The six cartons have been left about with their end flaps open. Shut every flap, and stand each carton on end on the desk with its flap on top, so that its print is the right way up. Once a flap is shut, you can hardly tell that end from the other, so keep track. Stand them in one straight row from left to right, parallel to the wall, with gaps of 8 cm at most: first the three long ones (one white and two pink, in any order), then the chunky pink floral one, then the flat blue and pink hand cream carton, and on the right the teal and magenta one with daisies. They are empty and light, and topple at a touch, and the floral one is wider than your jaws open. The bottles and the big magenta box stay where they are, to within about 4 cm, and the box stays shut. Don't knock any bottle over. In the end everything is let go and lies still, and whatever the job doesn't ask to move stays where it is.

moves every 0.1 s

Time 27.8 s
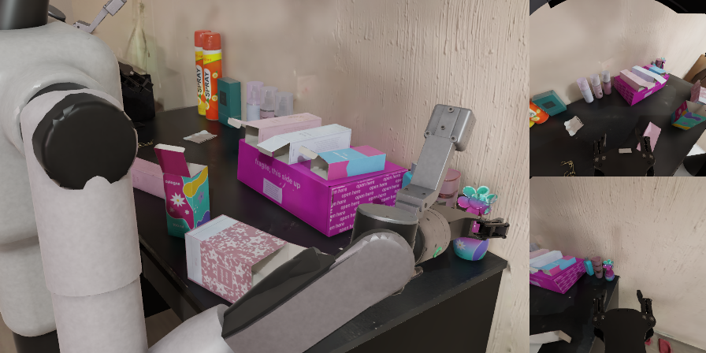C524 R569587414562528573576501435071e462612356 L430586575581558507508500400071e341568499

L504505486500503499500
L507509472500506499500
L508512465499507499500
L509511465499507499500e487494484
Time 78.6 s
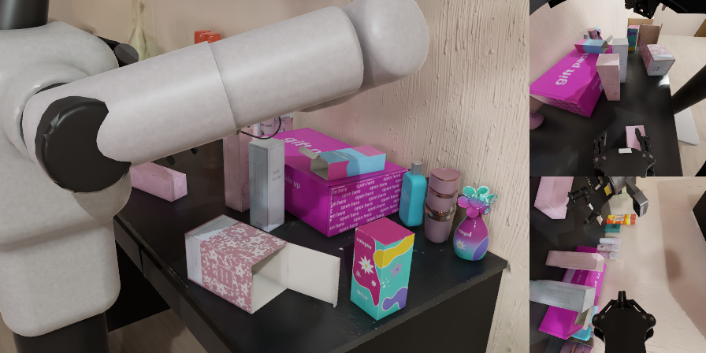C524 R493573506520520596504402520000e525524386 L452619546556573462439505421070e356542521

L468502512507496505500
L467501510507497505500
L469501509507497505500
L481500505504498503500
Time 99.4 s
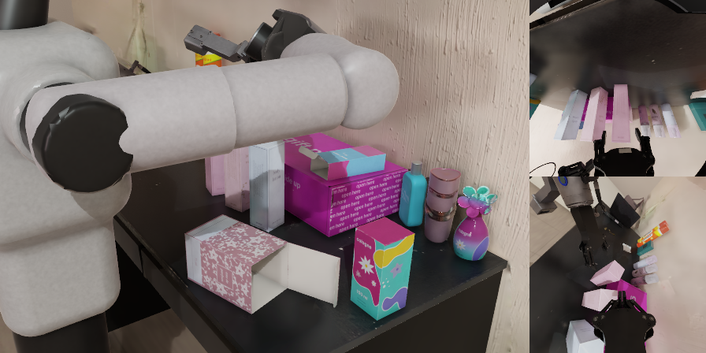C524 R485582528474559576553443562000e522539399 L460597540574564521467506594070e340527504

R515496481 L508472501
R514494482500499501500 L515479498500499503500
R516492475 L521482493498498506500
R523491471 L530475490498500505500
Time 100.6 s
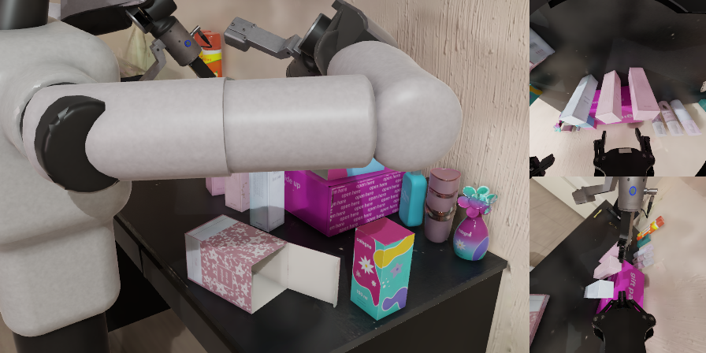C524 R505575500473559576553444563000e529538370 L487586533558579519461506592070e370547527

R514494481 L525499492e535516510
R513494481e499505482 L524501492499500503500e534512507
R515493475e498506477 L528505491498499505500
R521492471 L536505487498500505500
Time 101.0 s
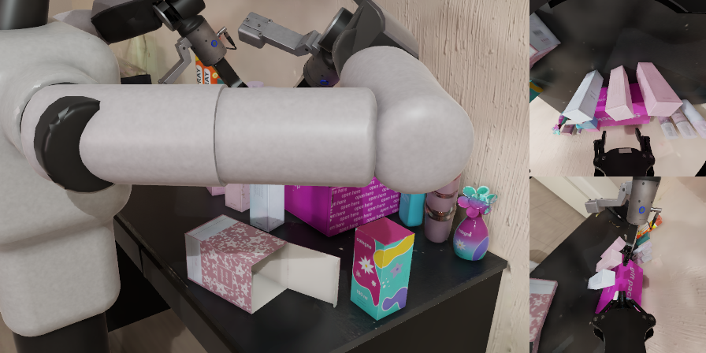C524 R511572491473559576553443563000e528539360 L497587530553583518460505592070e386551531

R514496481 L523502492499500503500
R513495481 L523502490499500503500e528490503
R515493475 L528505490498498505500e536486502
R521491471 L534505488499498505500
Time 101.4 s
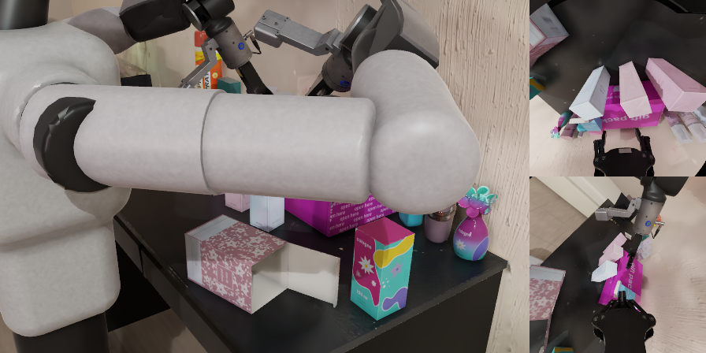C524 R517570481473559576553443563000e526539351 L508589526548586517458505591070e400549531

R514494481 L522502493500499503500
R513494481e496505485 L522503491499499503500
R515493475e494506482 L527505490498498505500e535484494
R521493471 L533507485498499506500e542480491
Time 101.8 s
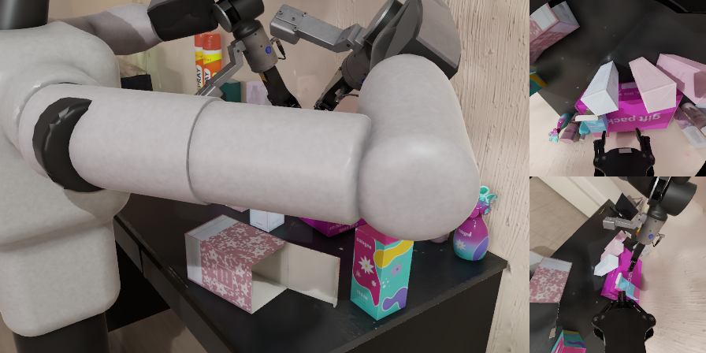C524 R523567472473559576553443563000e524540344 L518592521542589516456505590070e414546530

R515496481 L521502494500499503500
R515495481 L521503492500499503500
R516494475 L527506489499498505500e535484486
R523491470 L533507484498498506500e542481481
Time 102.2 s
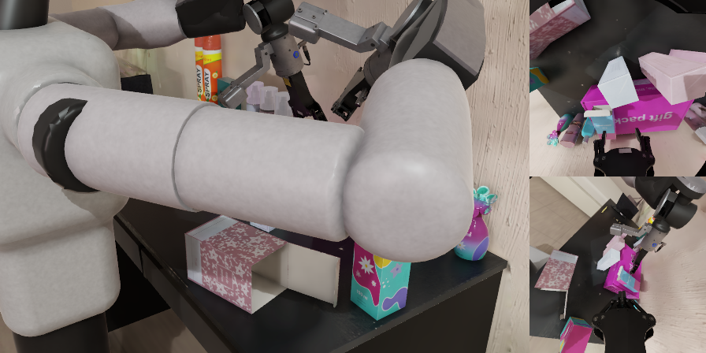C524 R529565462472559576553444563000e521540337 L528594517536592515454504588070e427541525

R515494481 L522502493500498503500
R515494481 L521503492500498503500
R516493474 L526506489499498505500e534487477
R521491472 L530507485499499505500e538484471
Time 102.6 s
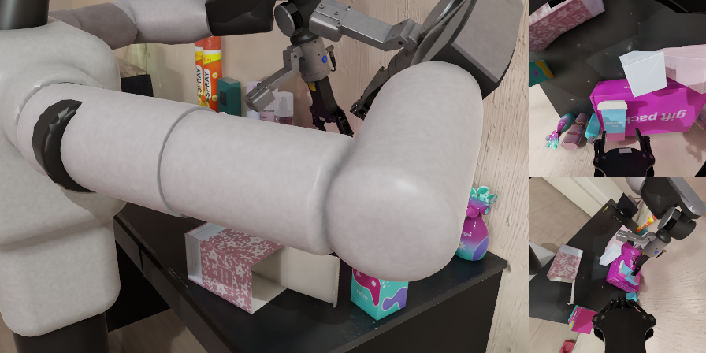C524 R535562452473559576553444563000e519540332 L538596512530594514451503587070e439537518

R515494481 L521503493501499503500
R512495485501501500500 L509501498
R510495484
R511495485 Le500484498
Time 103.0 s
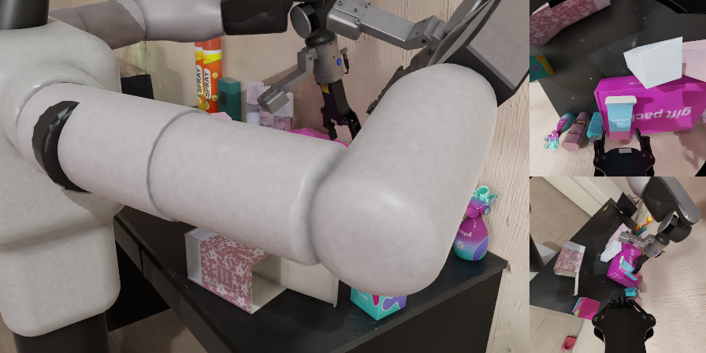C524 R540560445473559576553443563000e517539329 L542597511528595514450502587070e444534513

R509496488 Le500481497
R507497491 L499497504
R506497493501501500500
R505497494 L500501498
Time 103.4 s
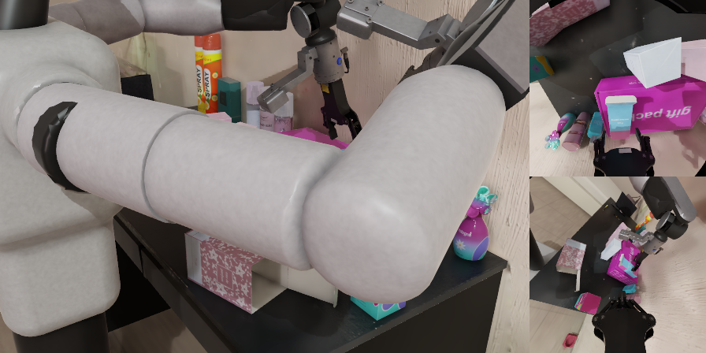C524 R542559442474559577554443562000e515539327 L542597511528595515450501587070e444531512

R504498494 Le500485497
R504498494 Le500483496
R504498495 L500498504
R504498495
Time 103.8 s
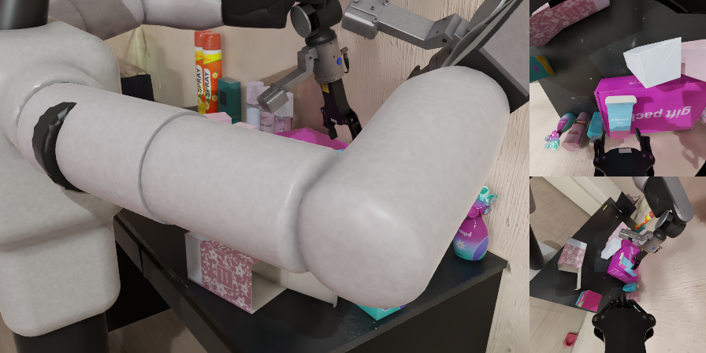C524 R543559440474559577554443562000e515539326 L542596511528595515450501587070e444528512

R502498497
R501499499
hold
hold
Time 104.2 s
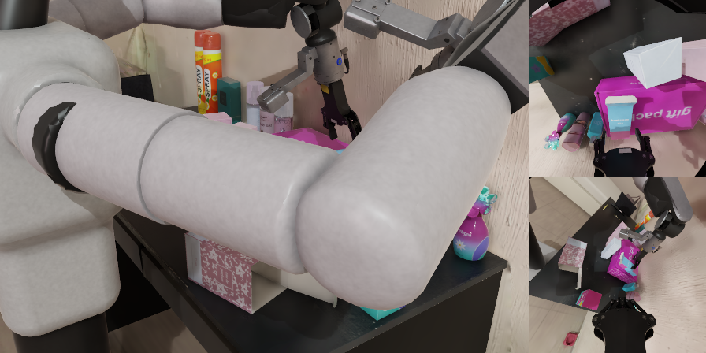C524 R544559439474559577554443562000e515539326 L542597511528595515450501587070e445527511

hold
hold
hold
L504508502
L507517503
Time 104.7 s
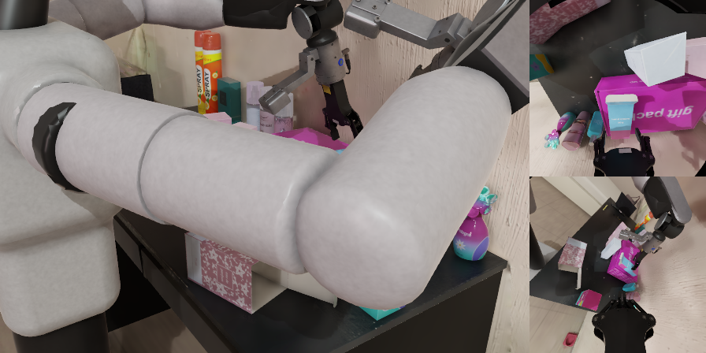C524 R544559439474558577554443562000e515539326 L543598512529594515450501587070e445528511

L503515502
L502514501
L504514502
L503516501
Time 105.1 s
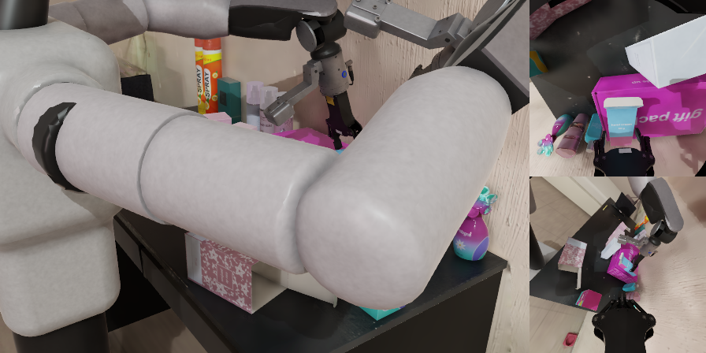C524 R544559439474558577554443562000e515539326 L545604513529595515450501587070e447531510

L502513501
L501510501
L500509501
L501508501
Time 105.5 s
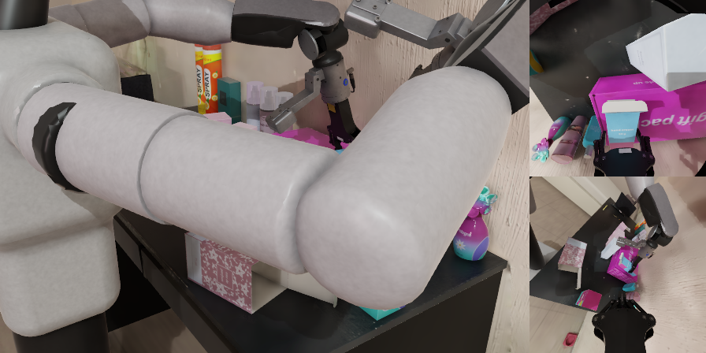C524 R544559439474558577554443562000e515539326 L546607513529595515450501587070e448533509

L500505500
L500505500
L501507501
L501508501
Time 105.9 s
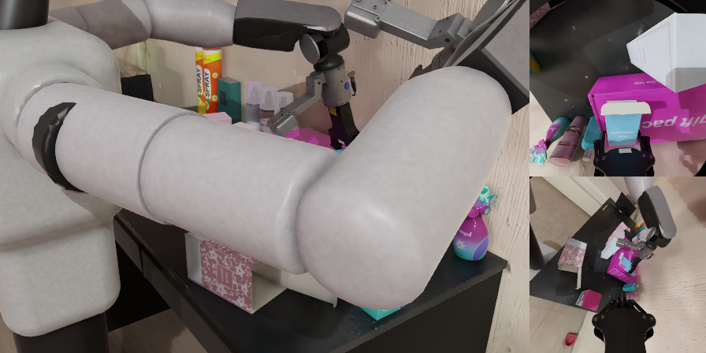C524 R544559439474558577554443562000e515539326 L546609513529595515450501587070e449534508

L499505500500500501482
L499502500500500501482
L499501500500500501488
L499501500500500500494
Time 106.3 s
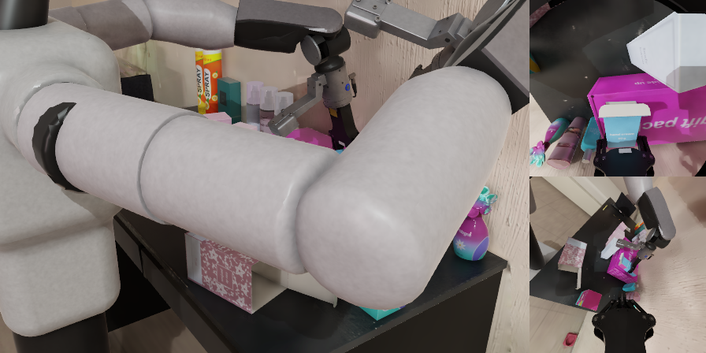C524 R544559439474558577554443562000e515539326 L546609513528595515450501587059e450534508

L499502500500501500494
L499501500500500500494
L499501500500500500504
hold
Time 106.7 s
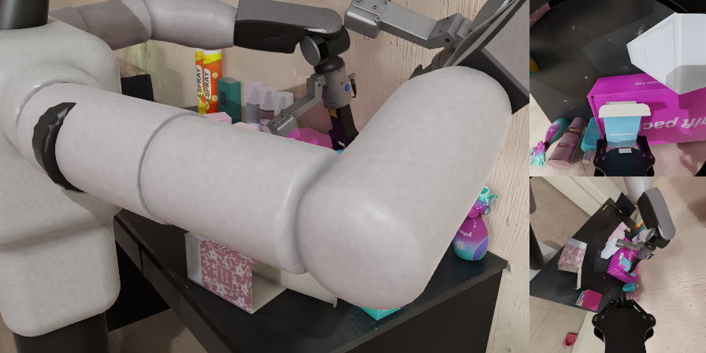C524 R544559439474558577554443562000e515539326 L546609513529595515450501587059e449534508

hold
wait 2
L496486498497498500490
L493472497495496500490
L495465498495495498490
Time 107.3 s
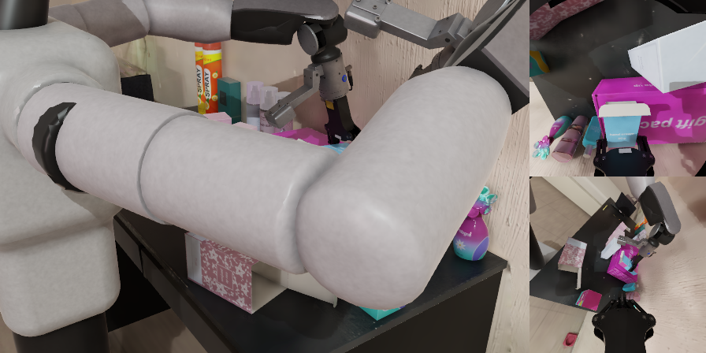C524 R544559439474558577554443562000e515539326 L544604512527596511447505585059e447532510

L492469491491492496490
L486474484487489496490
L484477480486488496490
L486479477486488495490
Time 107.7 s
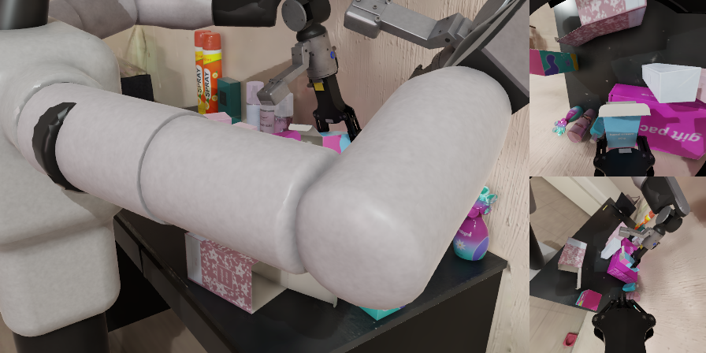C524 R544559439474558577554443562000e515539326 L538595505531595498435523572058e439528517

L487483474486488496490
L488485473486488496490e478492512
Re499494499 L492489472485488496490e481493510
Re499493499 L494491475486488497490
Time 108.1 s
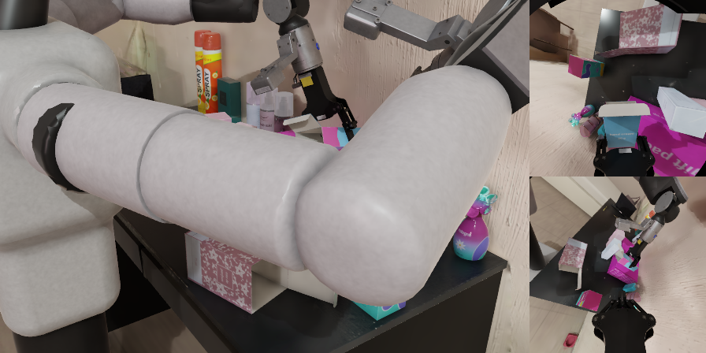C524 R543559439474558577554443562000e515539326 L534590494537591484424540552058e430527522

R501498500 L497496475486488498490
L500498472485488497490
L501501471484488497490
L502503472484488498490
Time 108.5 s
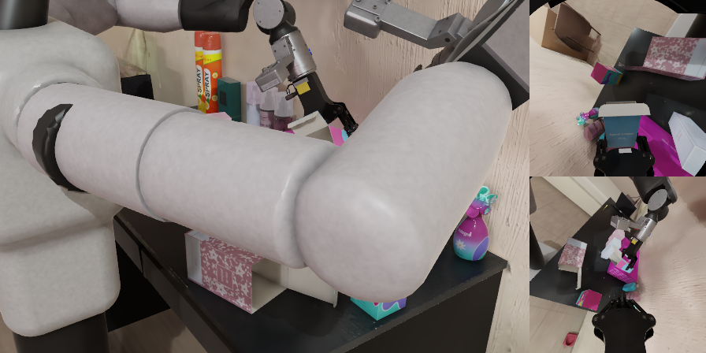C524 R544559439474558577554443562000e514538326 L534590482544585472419551527058e426531525

L503505473485488499490
L503506473485488499490
L502508474485488499490
L501510475485488499490
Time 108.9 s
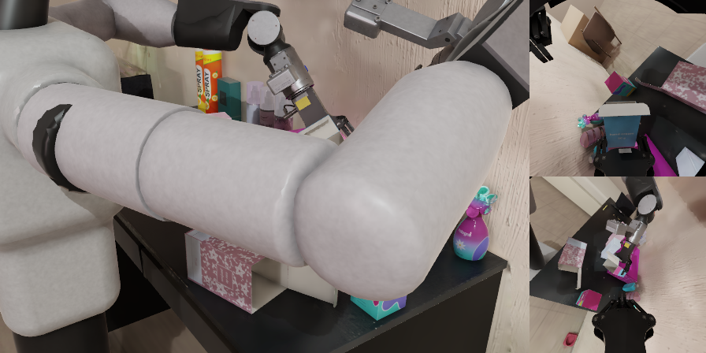C524 R544559439474558577554443562000e514538326 L535593472552577462417556500058e425537526

L501511476485488499490
L502511476485488500490
Re499494499 L502511476485487500490e497530500
Re499494499 L502510476485487500490e496533499
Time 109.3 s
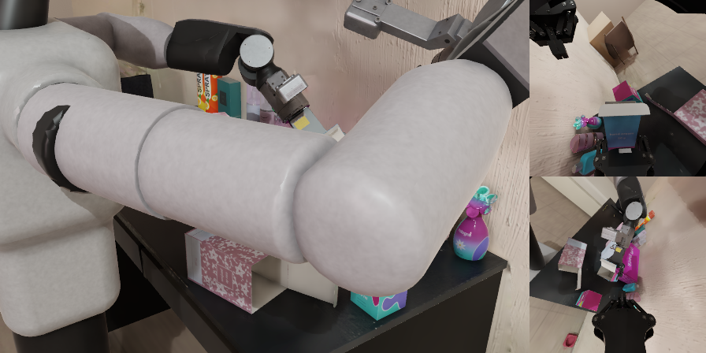C524 R544559439474558577554443562000e514537326 L536598462560568458420553472058e423547526

L500511476484488501490
L500511479485488501490
R500502499 L500512482485487501490
L499512484484488501490
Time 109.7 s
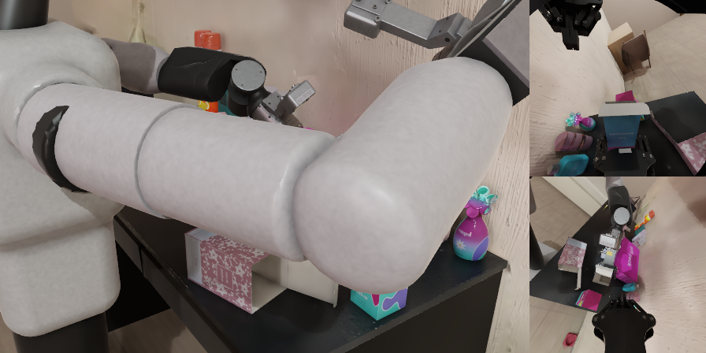C524 R544559439474558577554443562000e514537325 L537602455567559455427543447058e421559525

R492512502502503500500 L497511490486490501490
R484524505505505500500 L497510495489492501490
R477534504504505501500 L498509499490492501490
R484523502502503502500 L499505499494495500490
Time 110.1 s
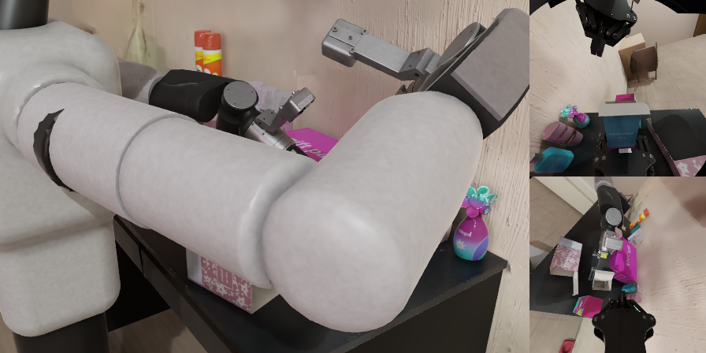C524 R539566441480553582557439554000e509539320 L536607453572553455433532433058e418567523

R484522502502503502500 L499506500494495500490
R482526505504506501500 L500506502491493500490
R477532503504505502500 L499509503490493501490
R482523501502503502500 L499506502493495501490e492515495
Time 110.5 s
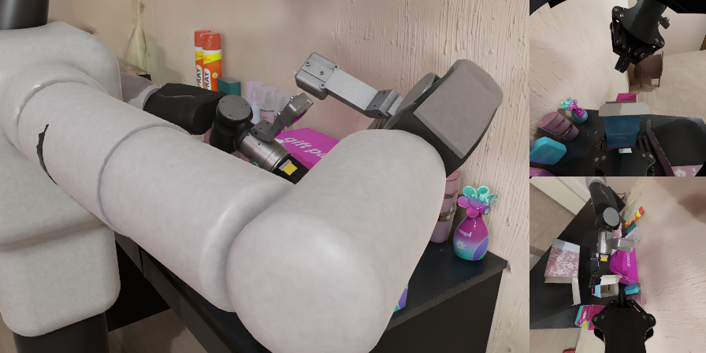C524 R533575443485548586562436546000e505541315 L535610453575548455439524424058e415572522

R486519501502502502500 L500504502495496500490e493513495
R488516503503503501500 L500504502495496500490
R486517502502502501500 L500504502495496500490
R488514501501502501500 L501503503496497500490
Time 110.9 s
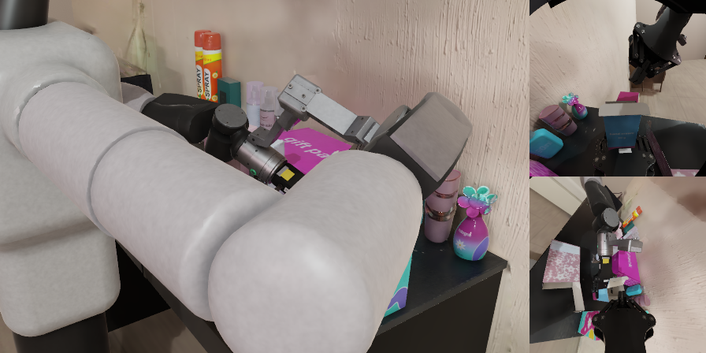C524 R529581444489545589564435541000e503542313 L535612453577545455443518420058e412576521

R491511501 L501502502497497500490
R492509501501501501500 L501501503497497500490
R494508501 L501500502497498500490
R493508500500501501500 L501500502
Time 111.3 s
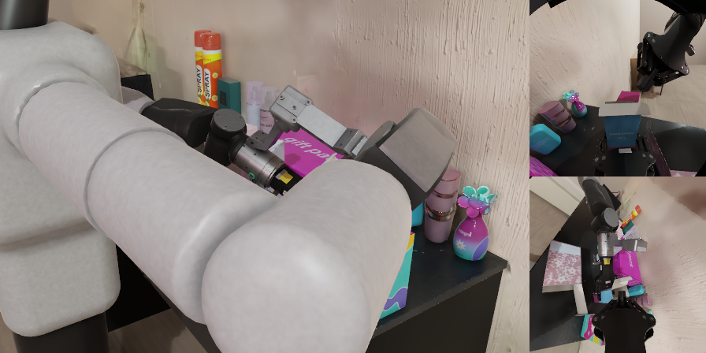C524 R527584445490544589565434539000e502542313 L535613453578544455445514418058e411577520

R494506501501501501500 L501500503499499500490
R494507501 L501500503498498500490
R494507501500501501500 L502500503
R495504500 L502500502
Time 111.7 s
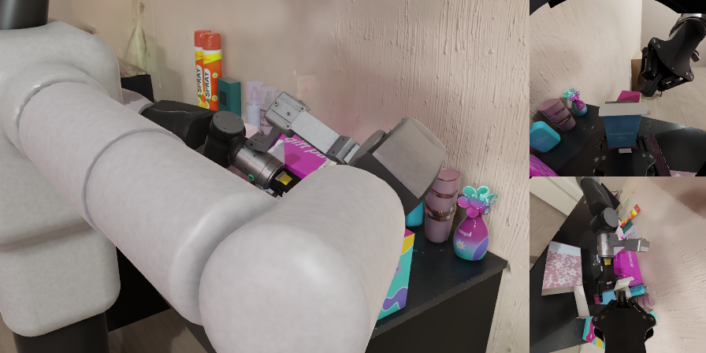C524 R526586445492543590566434537000e502542313 L534613454579543456446512417058e411578520

R497502500 L502499502
L501498502
R498501500 L501498501
R498501500 L501499501
R498501500
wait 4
R492512502503503500500 L500503502496497500490
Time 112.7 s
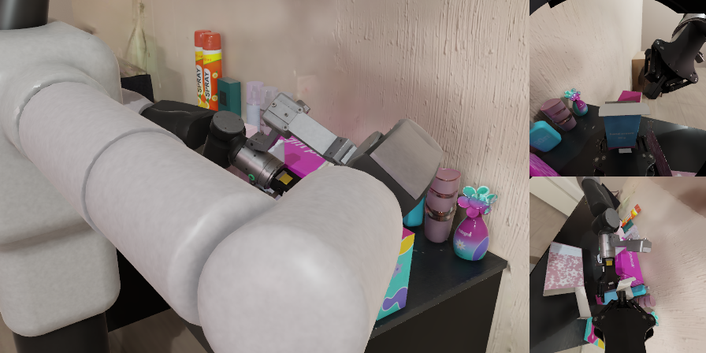C524 R525586446493542591566434536000e501542312 L535613454579542456447512416058e410579520

R483523505506506500500 L500507503491493500490
R474533504505505503500 L499513503490492501490
R481524502502503503500 L498511502493495501490
R484524506504506502500 L498514500496498501490
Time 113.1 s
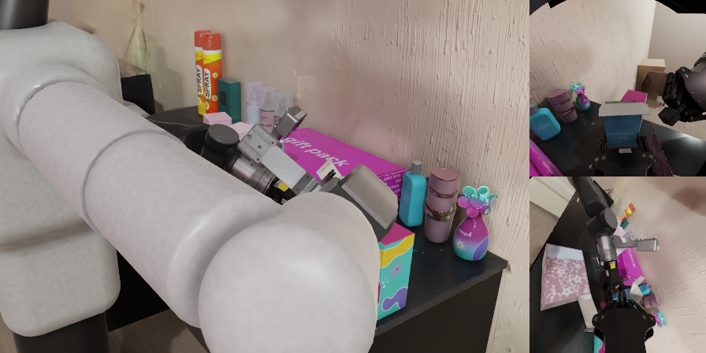C524 R519595448501534594569432524000e502543313 L535616455583538459455502411058e408582518

R485526512508510501500 L499520500497498500490
R480529510506507503500 L499521500
R492522515506508502500 L498517498
R505516521509512501500 L499511499
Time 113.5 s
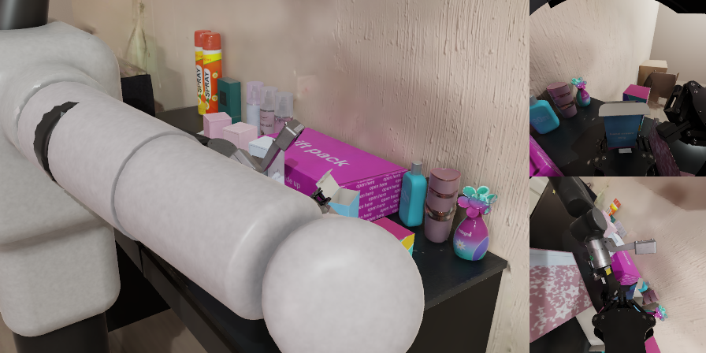C524 R518602454516522596571430504000e509547319 L535622456584537460456501410058e407585516

R508509522505507501500 L499507498
R507503521 L499504498
R512486512 L499501498
R513478503e494497491 L499502499
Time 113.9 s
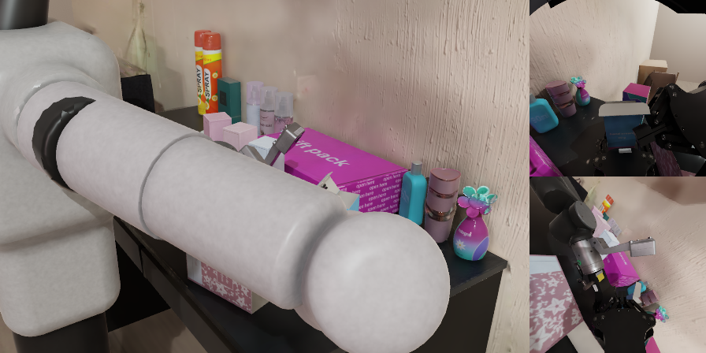C524 R521602460519521596572431501000e513550325 L535623456584537459456501410059e407585516

R518480495e490496486 L499502499
R521486491 L499502499
R523496489 L499501499
R525503489
